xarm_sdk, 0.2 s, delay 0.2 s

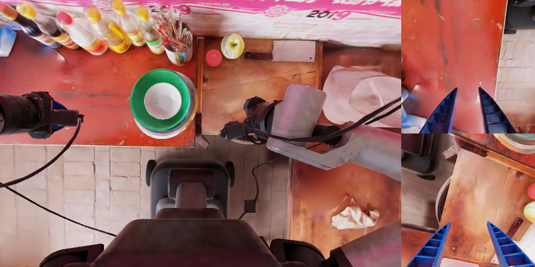R 315 -194 190, 3 1 -100, 94 34 4, 62. L 314 385 188, 0 -4 -100, -100 0 0, 35. Camera 306 -4 827, -6 -5 -100, 1 -100 5
right.set_servo_cartesian([315.0, -194.2, 190.0, 177.9, -0.1, 110.1])
right.set_gripper_position(518)
left.set_servo_cartesian([314.0, 384.6, 187.9, 179.8, -2.0, -90.0])
left.set_gripper_position(290)

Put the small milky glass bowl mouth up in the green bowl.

finish()
